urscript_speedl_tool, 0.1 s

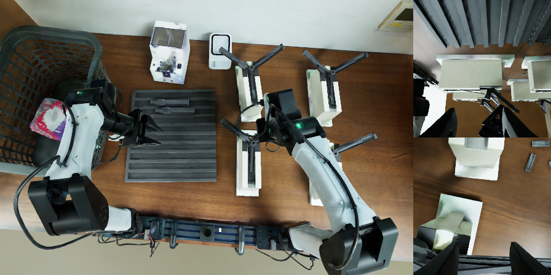R 197 739 268, -2 92 39, 99 -4 15, 39. L -143 713 226, 70 71 -5, 6 1 100, 35. Camera 897, 1 95 30, 100 -1 0

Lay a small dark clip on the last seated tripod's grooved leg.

speedl(in_tool([0.043, 0.079, 0.062, 0.05, -0.08, -0.17]), a=5) # right
rq_move(152) # right
speedl(in_tool([0.000, 0.000, 0.000, 0.00, 0.00, 0.00]), a=5) # left
rq_move(163) # left
